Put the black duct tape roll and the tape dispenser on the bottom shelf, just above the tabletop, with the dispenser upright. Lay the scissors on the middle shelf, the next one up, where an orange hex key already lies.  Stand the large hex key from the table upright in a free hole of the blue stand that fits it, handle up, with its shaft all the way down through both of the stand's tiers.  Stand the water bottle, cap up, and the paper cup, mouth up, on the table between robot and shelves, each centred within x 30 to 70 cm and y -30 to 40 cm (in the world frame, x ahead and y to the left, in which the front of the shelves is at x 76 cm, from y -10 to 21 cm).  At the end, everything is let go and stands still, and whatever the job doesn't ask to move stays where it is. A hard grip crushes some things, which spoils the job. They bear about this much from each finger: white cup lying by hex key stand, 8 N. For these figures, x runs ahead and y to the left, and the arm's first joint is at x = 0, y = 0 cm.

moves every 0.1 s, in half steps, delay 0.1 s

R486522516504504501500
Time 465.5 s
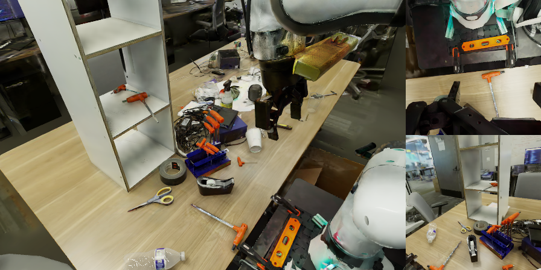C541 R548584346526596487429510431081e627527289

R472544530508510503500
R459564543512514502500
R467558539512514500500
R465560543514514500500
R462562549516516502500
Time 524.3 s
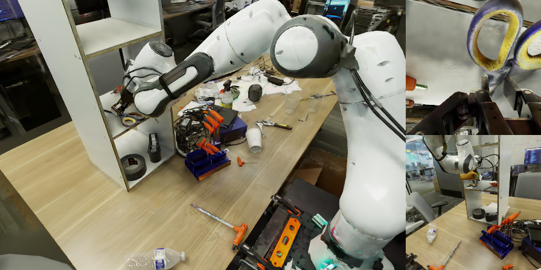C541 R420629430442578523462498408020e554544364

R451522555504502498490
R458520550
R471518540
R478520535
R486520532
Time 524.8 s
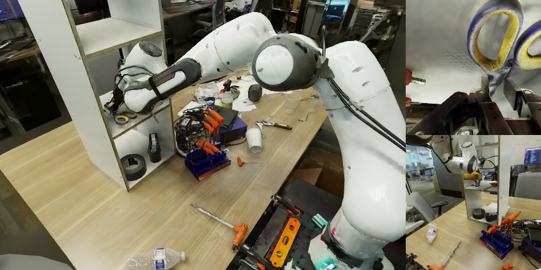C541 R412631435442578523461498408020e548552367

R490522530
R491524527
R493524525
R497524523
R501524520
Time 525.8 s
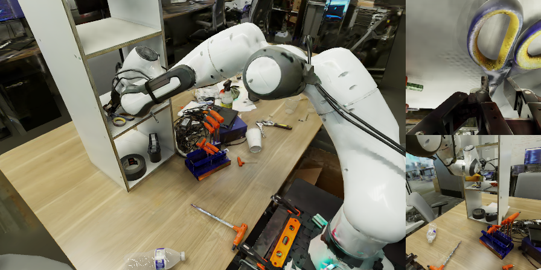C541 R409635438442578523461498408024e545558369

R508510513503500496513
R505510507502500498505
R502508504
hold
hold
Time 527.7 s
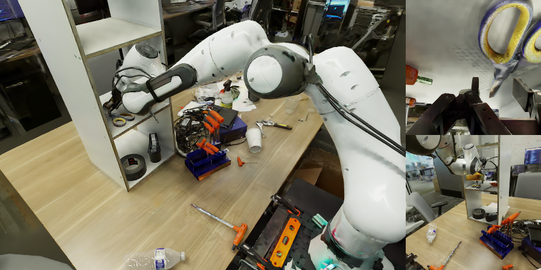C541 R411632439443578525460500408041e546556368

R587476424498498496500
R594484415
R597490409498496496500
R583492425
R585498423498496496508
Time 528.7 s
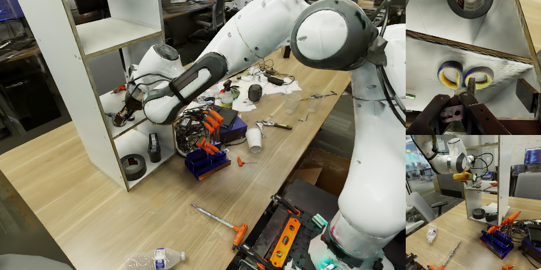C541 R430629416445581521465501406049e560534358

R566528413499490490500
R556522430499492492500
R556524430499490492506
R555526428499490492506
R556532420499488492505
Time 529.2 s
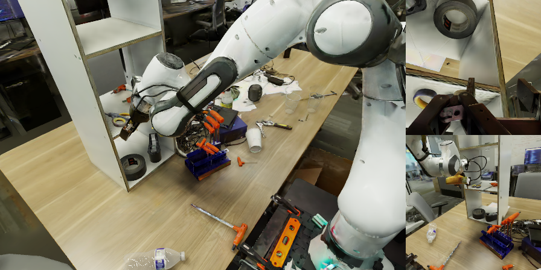C541 R437634403449584517470501405053e563530353

R548524435499490494500
R550526435501488494500
R552528433501488494500
R555532424501488494500
R548524437501490496500
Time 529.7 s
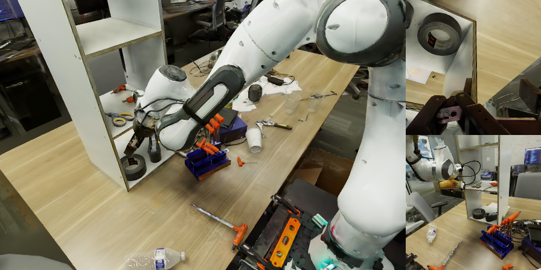C541 R442641390452587512476501403055e565528350

R548524435503490494506
R550526433503488494506
R551530423503486494505
R545522440503488496500
R547524438505488495505
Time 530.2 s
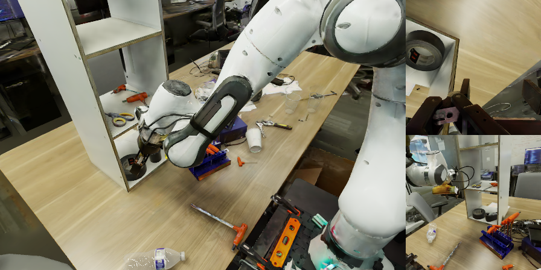C541 R448649378456589508482500402061e565527347

R548526435505488493505
R553532427505488493500
R545524444505492495500
R547524444503492496515
R549526443503492494515
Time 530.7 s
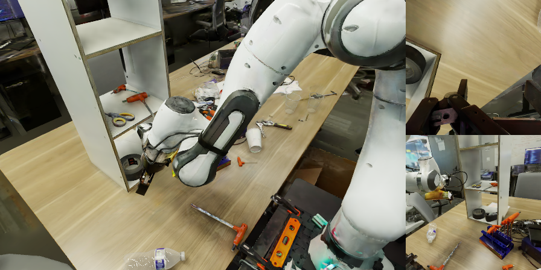C541 R454656365459591505490501401067e564526344

R554530435503492494513
R546522450503494496500
R548524446503494496500
R549526443503492496500
R552532437501492494500
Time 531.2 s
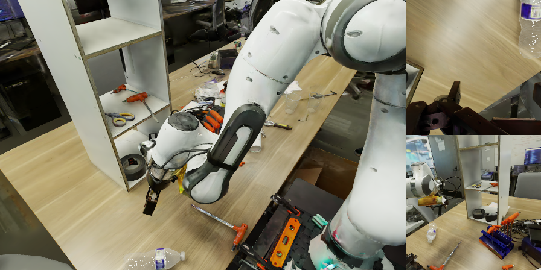C541 R460663354464593503496501400081e562526341

R544524448501494496500
R542528448501492496500
R542534446501490496500
R543542442499488494500
R536538449499490496500
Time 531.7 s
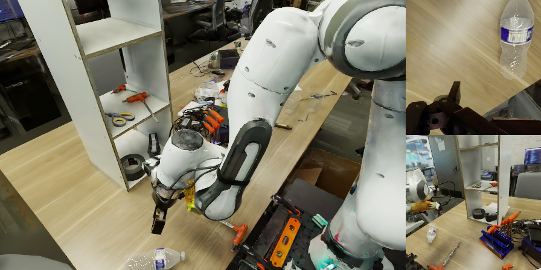C541 R466670343469595501502502400081e559526337

R529538456498490496500
R522538465498492498500
R518536469498492498500
R517532476498492498500
R515526478500494498500
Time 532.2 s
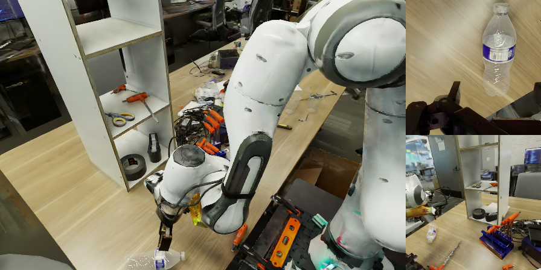C541 R470677335472596498508501400081e555528335

R512520482
R508516485500496500500
R506514485
R506514487498496500500
R507514489
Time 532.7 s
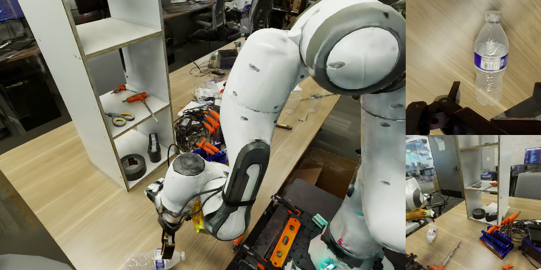C541 R472681331475597498511500401081e552530334

R505512491
R503508494
R501504496
hold
hold
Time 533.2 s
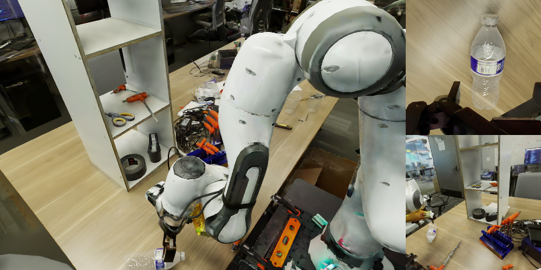C541 R473683330475597497512500401081e551531334

hold
hold
R504500499
R504500499
R504500499
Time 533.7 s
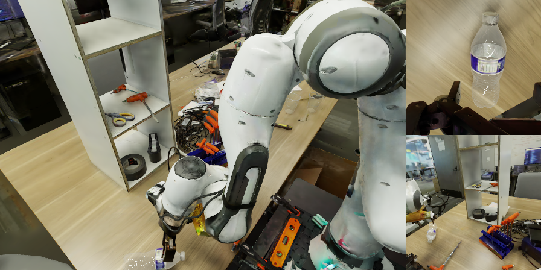C541 R472683330474597497512500401081e550531334

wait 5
R492526499500498500500
R486556498
R481566496
R473584493
R463596495500498500500
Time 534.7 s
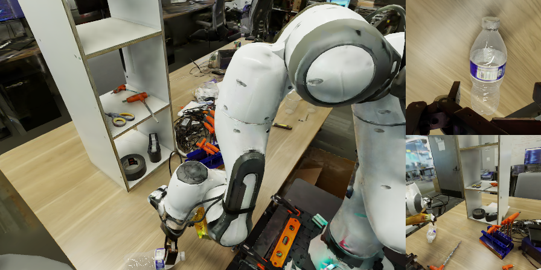C541 R473688330474597496513500401081e546534333

R464582499
R460588499
R460590501
R464572503
R468562502
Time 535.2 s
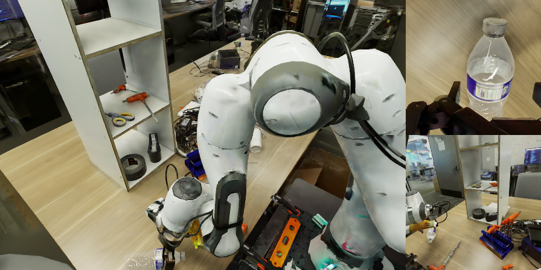C541 R470702328474597496515500401081e535545332

R470552504
R474540503
R476532503
R480522503
R482516504
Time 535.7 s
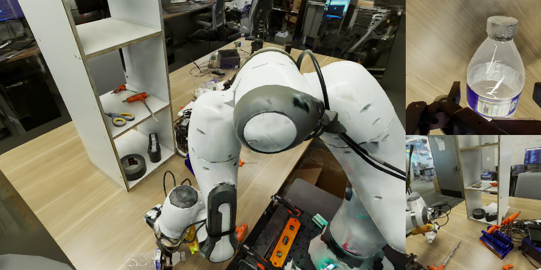C541 R468709328474597496515499401081e530551332

R486512504
R486510504
R488510503500502500460
R488510503500502500460
R490508503500500500460
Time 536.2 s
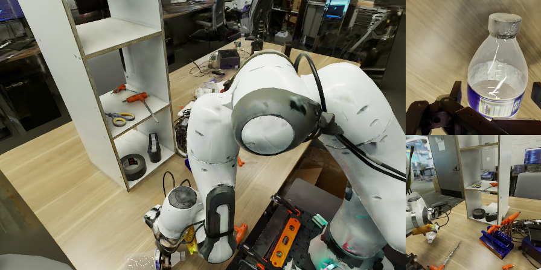C541 R467709329474596496514500401074e529552332

R494508501500500500460
R498504498500498500460
R499504496500498498460
R501504496500498498460
R504504498500498498460
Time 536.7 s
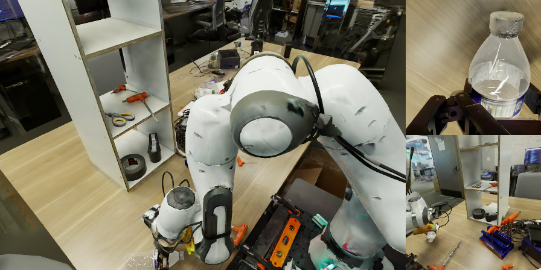C541 R465710329474596496514500401055e529553332

R504504498
R506504499
R506504499
R506504499
R506486499
R504468499
R506452501
R506434503
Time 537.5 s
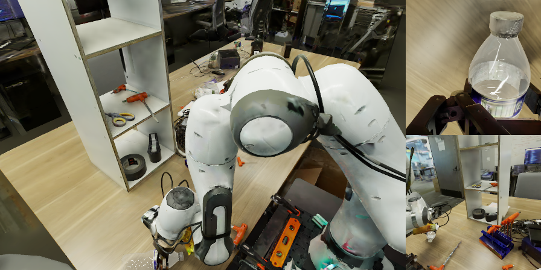C541 R465710328474596496514499401055e529553332

R505436507
R509444509
R513456508
R515466506
R515470506
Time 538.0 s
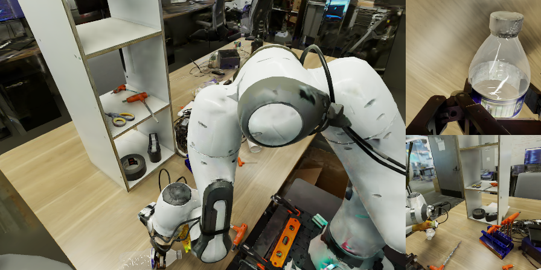C541 R464705328474597496514499401055e531549333

R515472506
R511472507
R509478505
R504486501
R502494500
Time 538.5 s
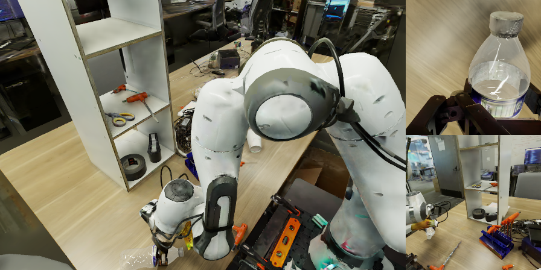C541 R466702329474597496514500401055e534547333

hold
R498506498
R496506501
R496506501
R496506501
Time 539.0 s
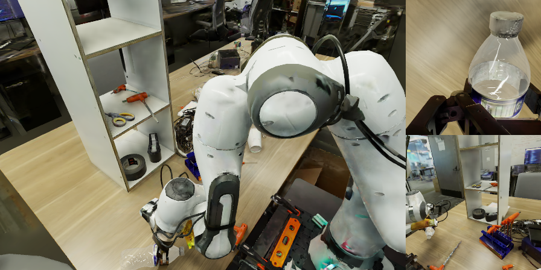C541 R466701329475597496515500401055e534545333

R496506499
R496506499
R496506499
R496506499
R494506499
R494504499
R494502499
R494500499
R496500501
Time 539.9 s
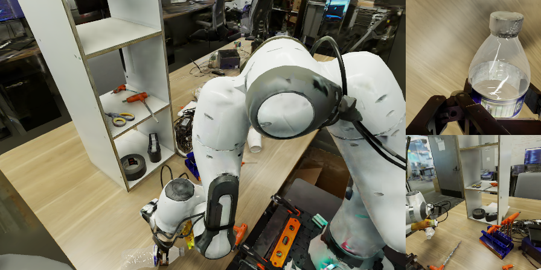C541 R466702329475597496514500401055e534546333

hold
hold
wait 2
R510482499509494489490
R520464497517488476490
R528448496524482465490
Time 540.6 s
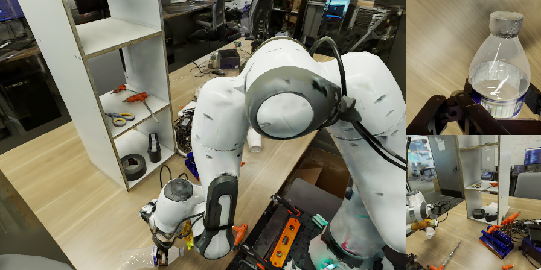C541 R466702329477597497515500401055e534545332

R528430494529478460490
R530426496531476458490
R532428498529474456490
R532438500526474454490
R528448500526474454490
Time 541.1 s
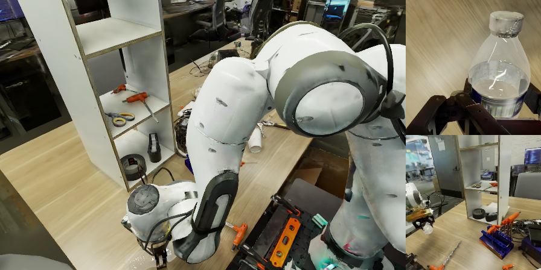C541 R471694328502599512528511405055e539538325

R524456501524474455490
R520462499524474455490
R518468498524474453490
R514476496522474453490
R509484495522474451490
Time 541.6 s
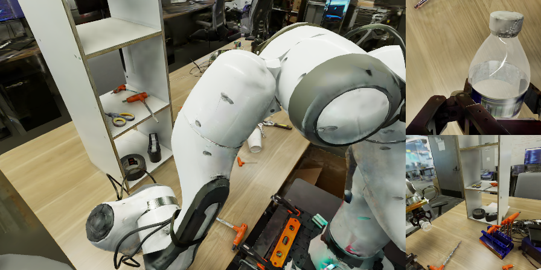C541 R475685329526592530545516412055e539538320

R507488495522474451490
R505492493524474451490
R503494492524474451490
R501498490524476451490
R499500490524476451490
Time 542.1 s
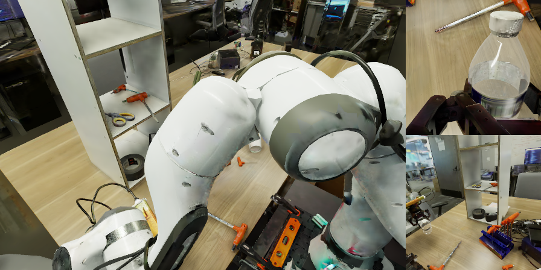C541 R478682330545575549561515422055e532547314

R499502492526478450490
R499506492526478450490
R499510492528480450490
R499512492528480450490
R499518492528480452490
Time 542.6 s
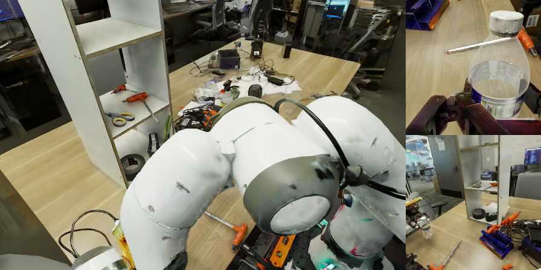C541 R479681330555550567574509433055e524563306

R501522492528482454490
R499516490520486465490
R497516490511492476490
R495512491504496485490
R495506493500500488490
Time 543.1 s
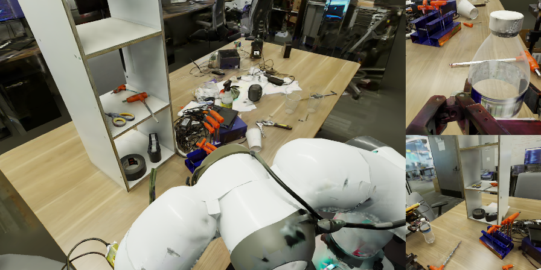C541 R480686330556528578581504441055e519580298

R497506492499500490490
R499504490499500490490
R500508488497498492490
R502512488497498492490
R502512488497498492490
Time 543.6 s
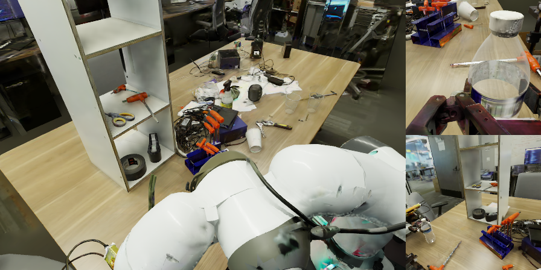C541 R479687331556527578581503441055e519583298

R503512490497498492490
R503512490497498492526
R505512489497498492526
R505512489495498493526
R505510489495498493520
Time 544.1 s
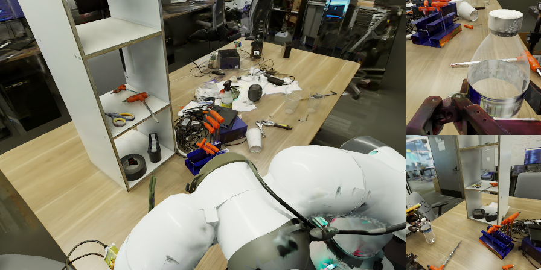C541 R479688331557526578581503441066e519584297

R503504490497498494511
R501500490
R501496492
R501496496
R504498498
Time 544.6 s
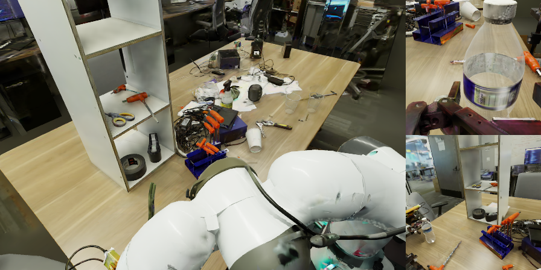C541 R479689330555525579582500443081e519586296

R506498499
R506498501
R504498499
R504498499
hold
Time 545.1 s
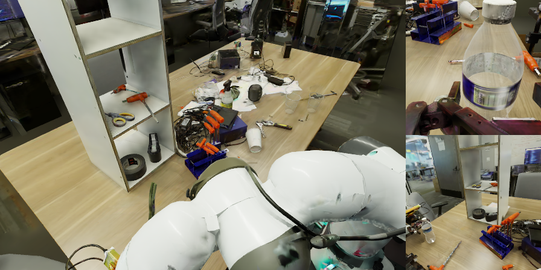C541 R479689329556526579581500442081e519586296

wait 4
R490490485
R480484468
R463474448
R453472433
R449454434492494499500
R450440442486488500500
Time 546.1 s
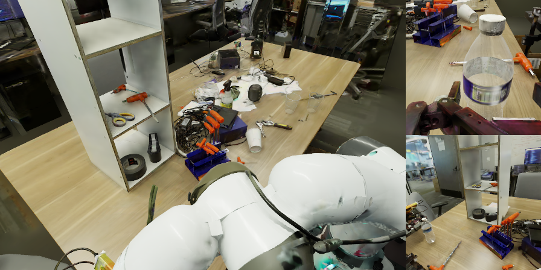C541 R475683323556526578581500442081e520586294

R462418473478478499495
R474394499469470498495
R488386534466462498491
R505388556462458499495
R530410577460454501493
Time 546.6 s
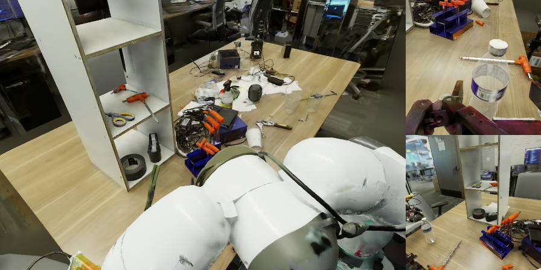C541 R467669318547537580588491453073e523572294

R548430589460452501500
R551456570472462502500
R563476571474460503500
R563492569474456503500
R551498554478460505500
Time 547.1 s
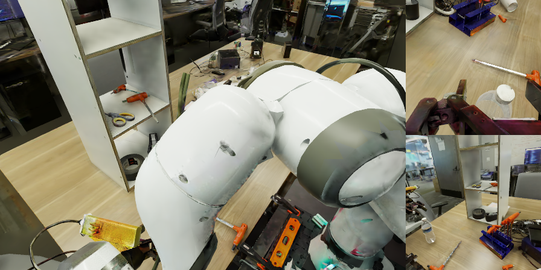C541 R471658332531553579595484473068e536544306

R558502557478460505494
R558506559476458505494
R551506552478462505495
R559512555476460505500
R562514557472458506500
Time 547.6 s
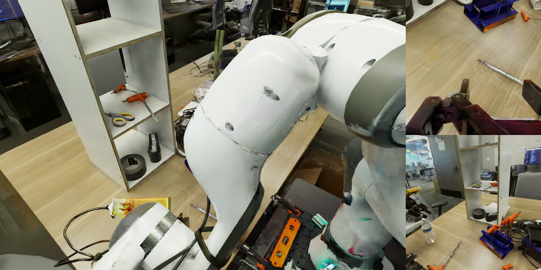C541 R480661343515563576598483494062e548531314

R554512546476462505500
R560514547474460503493
R562518545472458504493
R553516534476464503495
R561520533474462501494
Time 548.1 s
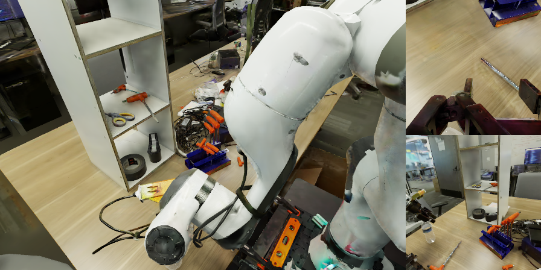C541 R489666354500574567598485516055e560524320

R562524530472458502494
R549518520476466501494
R557522521474464499487
R557524517471458498487
R563530516469452496490
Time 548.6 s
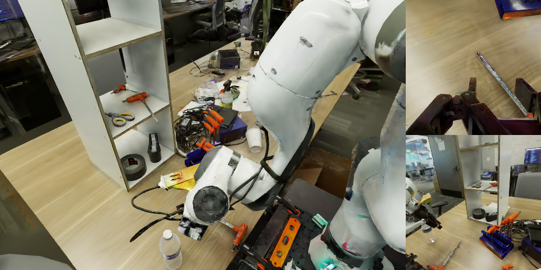C541 R498672362488583555592489537042e566521326

R569532517467450494500
R568532513469448492500
R565534506468448490500
R546530496477462491500
R535530493479466491500
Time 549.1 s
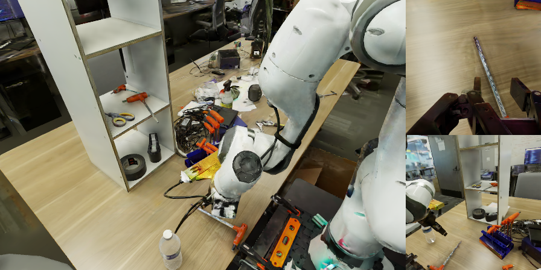C541 R510677368479591536577493563036e569521334

R527530491479466493500
R525530491479468493500
R521524491481476494500
R517522490483480492500
R514520486485480494500
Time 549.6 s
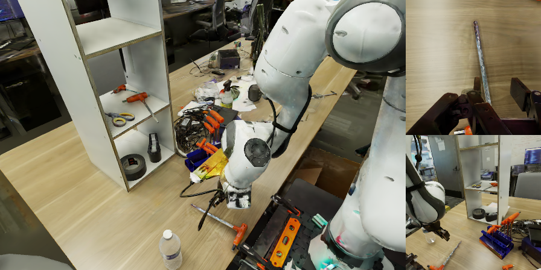C541 R516681370478594526565495575036e566524340

R514518484485480494500
R516516486485480494500
R519516488485480494500
R519514488485480494500
R516512486485484494500
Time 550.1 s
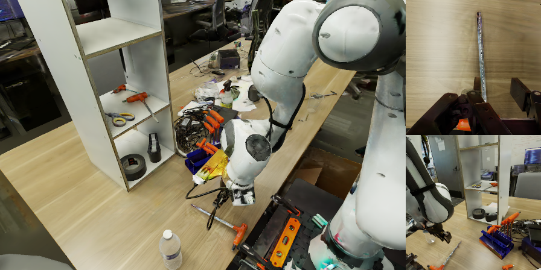C541 R518684370478595520558496582036e565525344

R510508485487488496500
R506506485490490497500
R504502483492492497500
R506502483492492497500
R506500483492492497500
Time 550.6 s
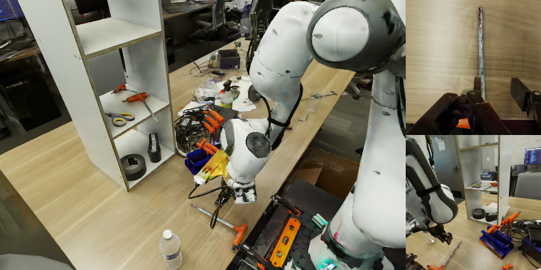C541 R519685370479596517555497583036e564527347

R506502487494494497500
R503502494
R502502498
hold
hold
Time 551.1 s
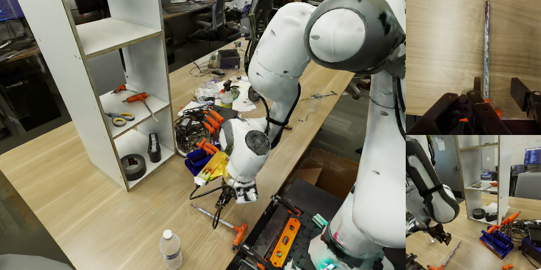C541 R519685368479597513552500585036e564527347

hold
hold
hold
hold
hold
